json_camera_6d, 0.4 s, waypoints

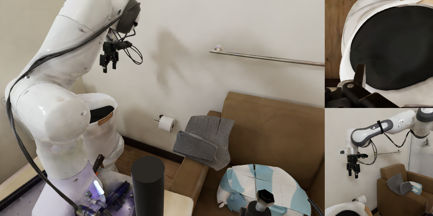R -307 -217 1091, -11 88 47, -34 41 -85, 88. Camera 571, 0 -85 -53
{"arm": {"position": [-0.307, -0.217, 1.091], "rotation": [0.934, 0.249, -0.257, -0.342, 0.410, -0.845], "gripper": 0.088}}

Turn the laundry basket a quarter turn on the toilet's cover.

{"done": true}
